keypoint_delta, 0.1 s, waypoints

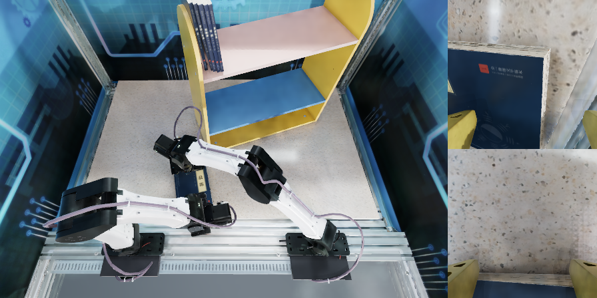R -145 826 402, -8 95 30, 98 1 22, 69. L -92 829 222, -6 93 37, 18 38 -91, 83. Camera 849, 0 86 50, 100 1 0

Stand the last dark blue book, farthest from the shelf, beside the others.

R499511502499500506509498504 L493507503496498506497500497
